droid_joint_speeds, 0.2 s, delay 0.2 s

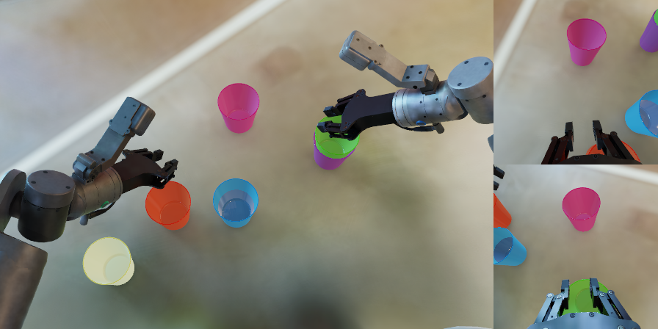R joints 20 36 -19 -88 6 43 57, 487 -159 154, 34 61 -71, 81 -58 -11, 26. L joints -22 41 35 -94 -34 44 -25, 484 125 117, 44 -56 -70, -72 -69 10, 26. Camera 137 53 905, 37 -8 -93, -20 -98 0

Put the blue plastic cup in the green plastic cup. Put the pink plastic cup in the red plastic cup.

[0.06, -0.13, -0.21, -0.09, -0.08, 0.05, 0.00, 0.62, -0.21, -0.34, 0.09, 0.33, 0.10, -0.03, 0.11, 0.63]
